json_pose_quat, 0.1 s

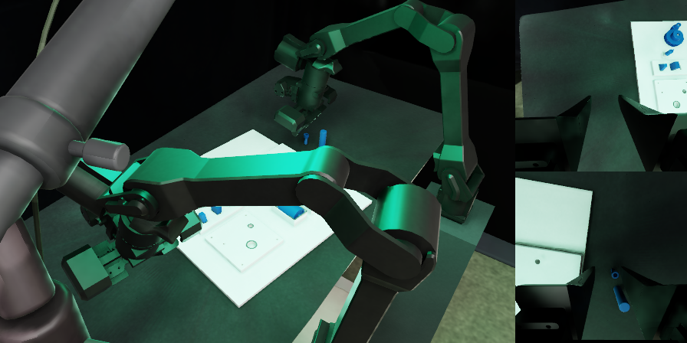R 392 -258 50, 21 -1 -98, -2 -100 0, 38. L 339 306 133, 47 -9 -88, -20 -98 0, 40. Camera -68 533 652, 46 -62 -63, -80 -60 0
{"right": {"position": [0.392, -0.258, 0.050], "rotation": [0.003, 0.994, -0.011, 0.106], "gripper": 0.038}, "left": {"position": [0.339, 0.306, 0.133], "rotation": [0.022, 0.964, -0.096, 0.248], "gripper": 0.040}}

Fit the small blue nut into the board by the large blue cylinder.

{"right": {"position": [0.378, -0.272, 0.049], "rotation": [0.004, 0.995, -0.030, 0.100], "gripper": 0.039}, "left": {"rotation": [0.022, 0.964, -0.095, 0.248]}}
